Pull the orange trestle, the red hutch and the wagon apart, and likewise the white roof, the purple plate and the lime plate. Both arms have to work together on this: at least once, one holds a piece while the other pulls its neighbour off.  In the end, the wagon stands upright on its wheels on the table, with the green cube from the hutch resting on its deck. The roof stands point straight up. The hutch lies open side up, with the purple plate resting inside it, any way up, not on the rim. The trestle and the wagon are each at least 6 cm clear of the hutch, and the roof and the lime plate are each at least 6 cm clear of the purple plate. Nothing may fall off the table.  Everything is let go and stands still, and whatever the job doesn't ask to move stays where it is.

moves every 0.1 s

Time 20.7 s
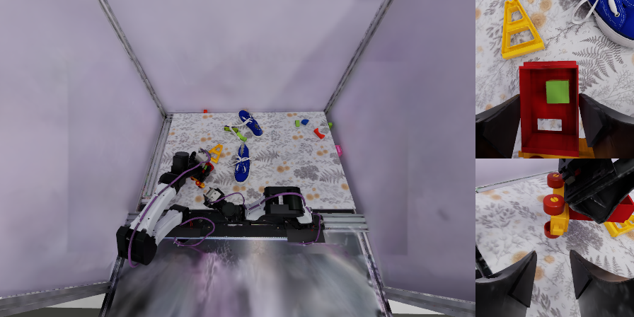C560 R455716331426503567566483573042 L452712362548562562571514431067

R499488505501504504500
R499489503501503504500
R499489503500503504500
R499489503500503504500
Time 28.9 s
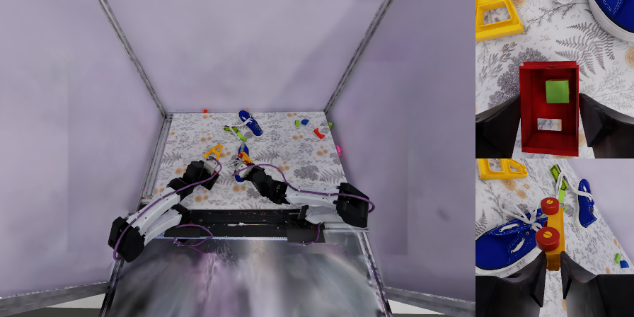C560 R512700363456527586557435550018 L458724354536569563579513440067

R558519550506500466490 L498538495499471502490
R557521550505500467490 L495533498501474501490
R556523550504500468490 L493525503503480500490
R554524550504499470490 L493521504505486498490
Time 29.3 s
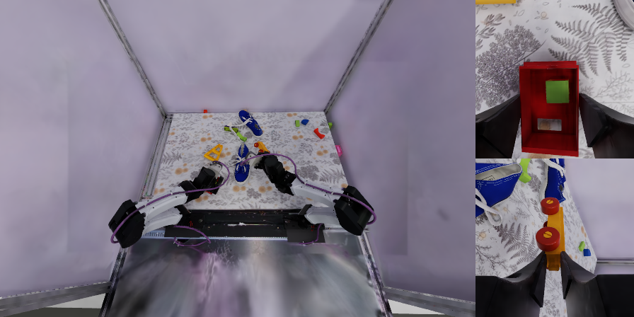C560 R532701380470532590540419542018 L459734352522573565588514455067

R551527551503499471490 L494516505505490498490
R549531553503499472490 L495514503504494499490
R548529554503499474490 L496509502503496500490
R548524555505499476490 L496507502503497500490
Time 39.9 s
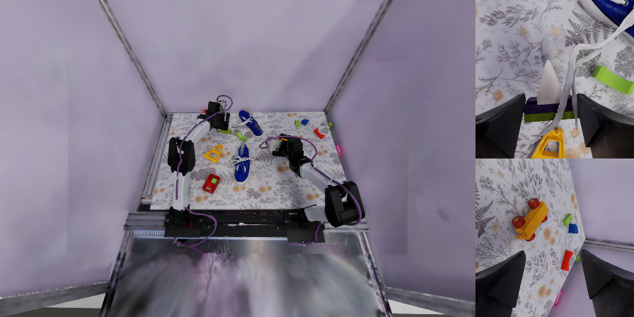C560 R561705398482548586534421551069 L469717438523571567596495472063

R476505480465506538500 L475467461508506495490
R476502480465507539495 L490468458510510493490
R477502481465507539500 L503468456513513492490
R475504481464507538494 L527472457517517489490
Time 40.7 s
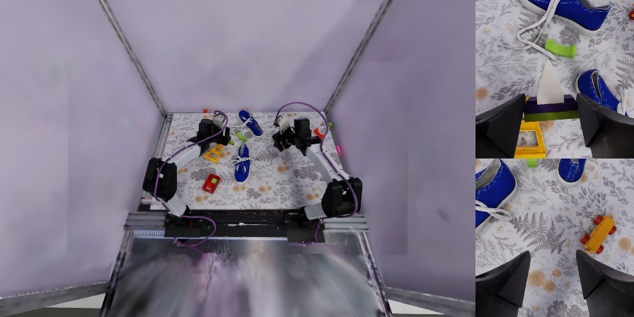C560 R548697394450562561574493567058 L481705409551547572584491447063

R470490484467505540500 L579478470526524482490
R470488485467505540495 L576474470527523481490
R471485486467505540500 L575471469527523480490
R472483487469505539495 L567471472524520482490
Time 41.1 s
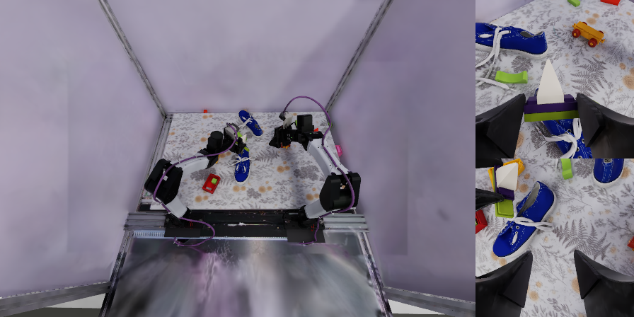C560 R540694391433556549572536559053 L503700398572522566568494427063

R473481489470505538500 L558478476521518484490
R471487496477504531500 L541490483514513488490
R468495503482502524500 L528498488510510492490
R471506506487500516500 L515502493505506495490
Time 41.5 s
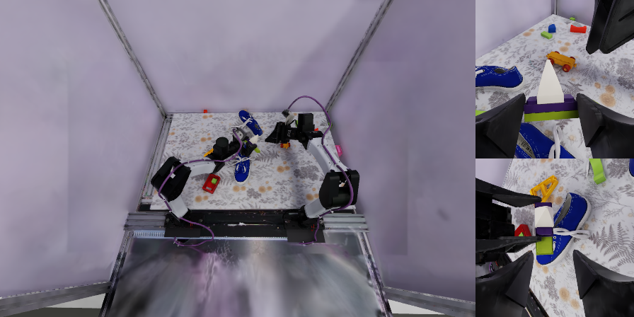C560 R534689391422544544562564546050 L515694393581503559559499419063

R475514506490499510500 L509504496503504497490
R483513503493499506500 L505508496501503499490
R492510501495500504500 L505513496499503500490
R497509500496500503500 L504516496498503501490
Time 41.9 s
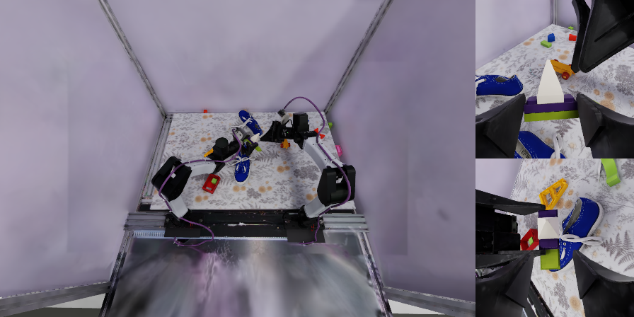C560 R529689392419541543558569543050 L516692393581498558558500419063

R498511499496499502500 L504517496498503502490
R499511498496499501500 L504516497497503502490
R499511498496499501500 L503511497498502501490
R499511498496499501500 L502503498
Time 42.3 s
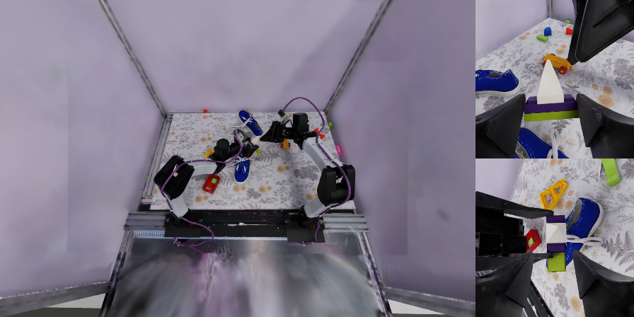C560 R528690392419541542558570542050 L517696392583501556556499417063

R499509498497499501500 L500499499
R499504499 L500498500
L499498501
R499498500
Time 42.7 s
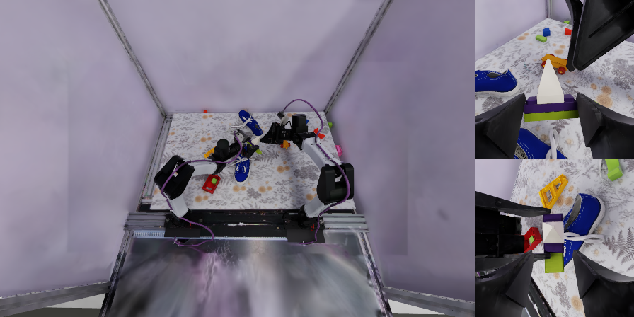C560 R528692392419542541557571541050 L517696392583501556556499417063

hold
hold
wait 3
R496502502
R492505503500499501500
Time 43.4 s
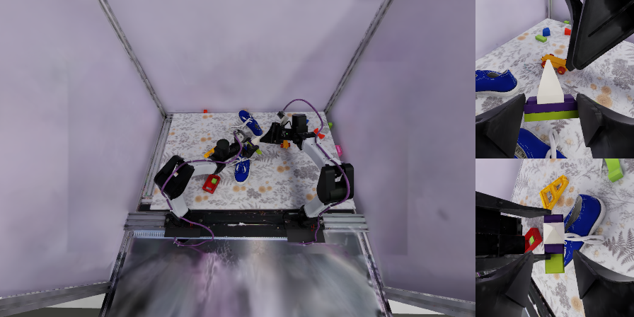C560 R528692392418541541556571541050 L517696392583501556556499417063

R485510506
R480515507500499501500
R480516507
R482514508
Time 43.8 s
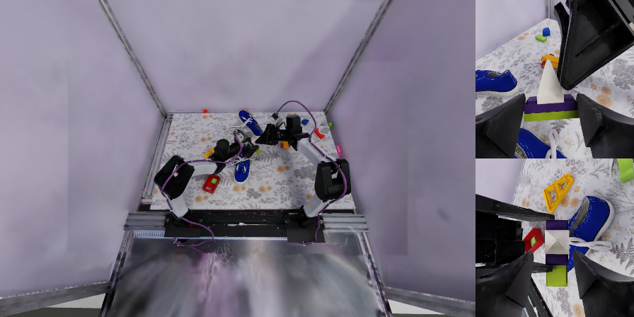C560 R521696392416540537553573543050 L517696392583501556556499417063

R488509509501503500500
R493507510501504499500
R497506508501504499500
R500505507501504499500
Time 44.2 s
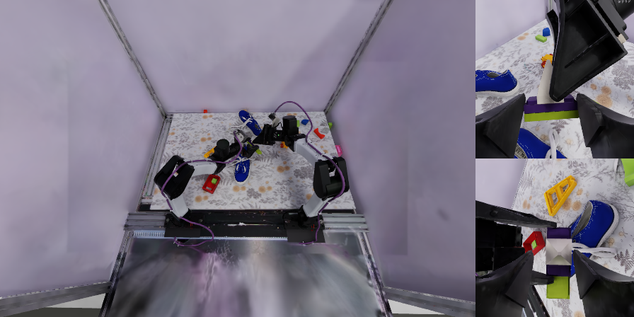C560 R518697394416538538553573543050 L517696392583501556556499417063

R501505506500503498500
R502505505500503498500
R502504505500503498500
R502504505500503498500
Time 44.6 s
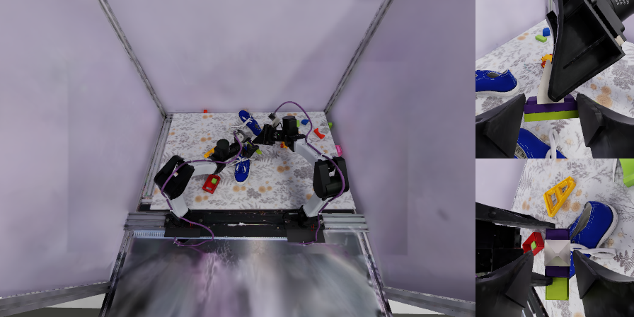C560 R519697394416539538553573543050 L517696392583501556556499417063

R501503504500502498460
R501503503500502499460
R500501502500501499461
R500499501501500500470
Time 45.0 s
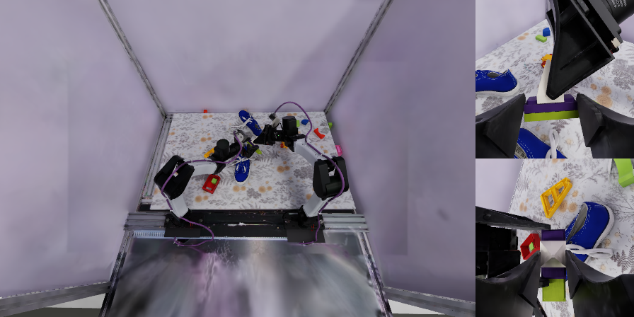C560 R519698395417540540555573542031 L517696392583501556556499417063

R500499501501500500470
R500499501501500500470
R501498502
R502496503
R506492506
R509487508
R512484509501500499490
R517480511
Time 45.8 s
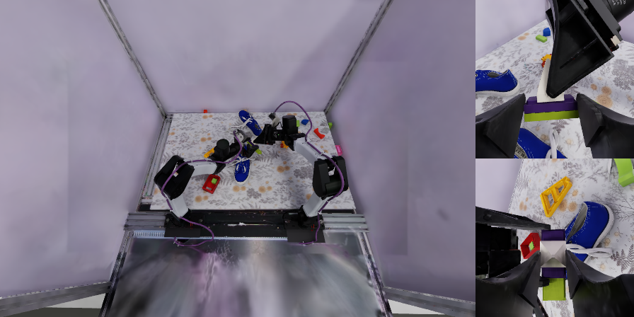C560 R520697395417541539555572541031 L517696392583501556556499417063

R525483507505504493490
R531489501507506488490
R538500488510510480490
R546500480514512474490
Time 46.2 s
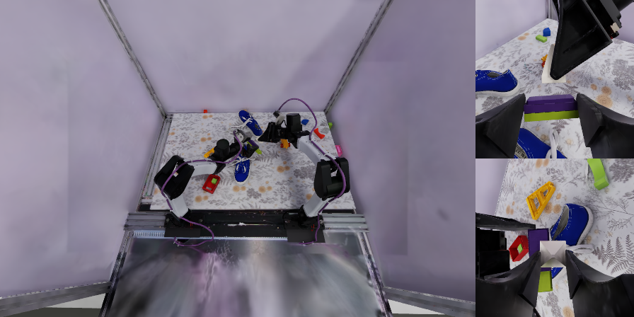C560 R527697397425548547566564540031 L517696392583501556556498417063

R555502476517515469490
R559506477517517466490
R561514480516518464490
R561519479515519463490
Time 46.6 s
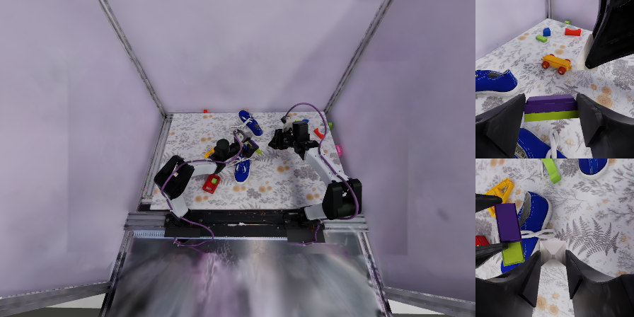C560 R542699390450557565587534536031 L517696392583501556556498417063

R556529482514517466490
R549536484513515470490
R536544493511511479490
R525546501510507486490
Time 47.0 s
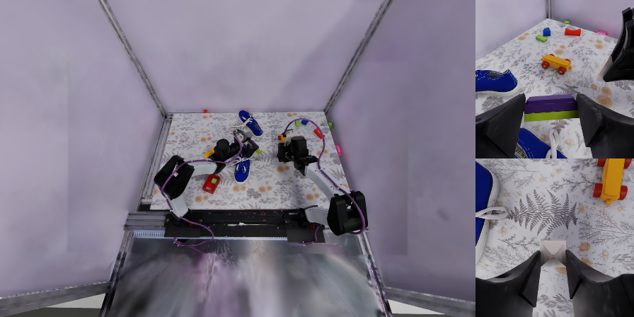C560 R554715382475564573596507526031 L517696392583501556556498417063

R514544508509504493490
R506543512509502496490
R502538513509501498490
R500531513509500499490
